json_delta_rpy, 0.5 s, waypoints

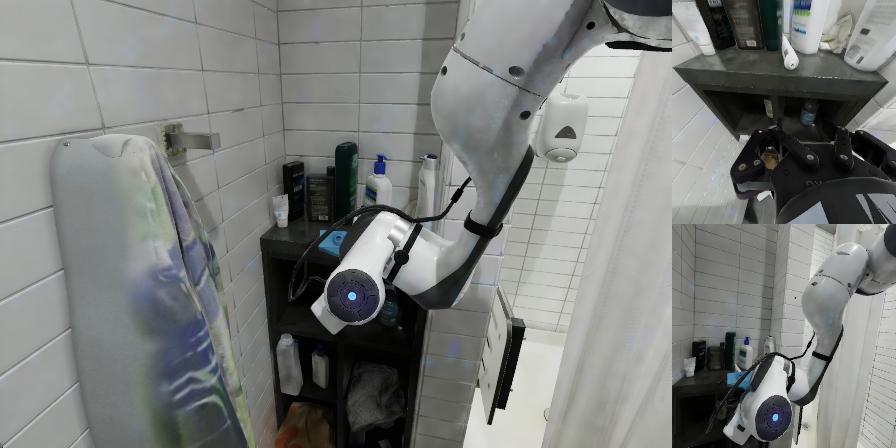R 523 352 247, 87 -8 -48, -9 -100 0, 73. Camera -140 386 663, 92 3 -38, 4 -100 0

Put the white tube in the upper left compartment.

{"arm": {"position": {"x": 49.9, "y": 2.2, "z": 110.1}, "rotation": {"roll": 0.1, "pitch": 3.2, "yaw": 9.8}, "grip": 0.74}}
